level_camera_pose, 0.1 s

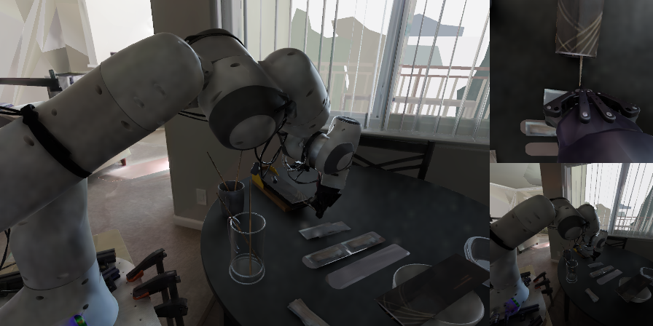R 254 529 804, -8 98 17, 87 -1 50, 0. Camera 562, 0 39 92, 100 -1 0
R563632451492598517587499550000

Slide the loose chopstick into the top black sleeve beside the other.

R562631450491598516587500549000
